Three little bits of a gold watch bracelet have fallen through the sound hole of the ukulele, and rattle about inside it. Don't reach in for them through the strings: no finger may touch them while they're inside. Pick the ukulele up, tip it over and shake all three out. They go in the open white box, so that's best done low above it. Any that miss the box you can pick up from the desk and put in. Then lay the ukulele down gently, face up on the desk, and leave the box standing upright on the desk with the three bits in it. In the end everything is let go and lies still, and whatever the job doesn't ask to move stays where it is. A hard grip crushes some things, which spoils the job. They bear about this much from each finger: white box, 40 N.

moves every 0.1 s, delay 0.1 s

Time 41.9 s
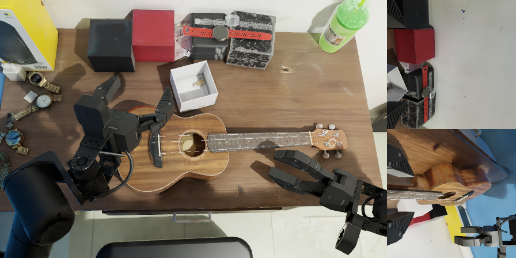C572 R557695291414524545497410543059e637614225 L485669332530534589595484474108e422686214

hold
hold
hold
hold
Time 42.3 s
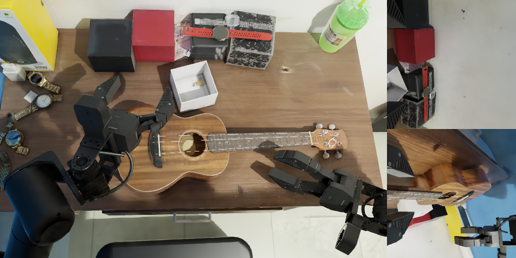C572 R557695291414524545497410543059e637614225 L485669332530534589595484474108e422686214

hold
hold
hold
hold
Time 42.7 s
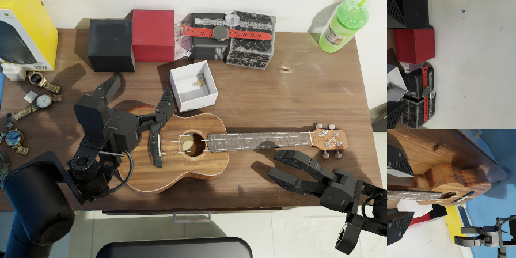C572 R557695291414524545497410543059e637614225 L485669332530534589595484474108e422686214

hold
hold
hold
hold
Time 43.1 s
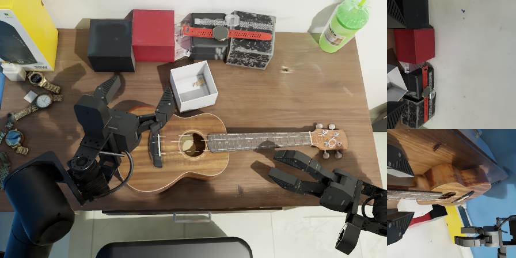C572 R557695291414524545497410543059e637614225 L485669332530534589595484474108e422686214

done
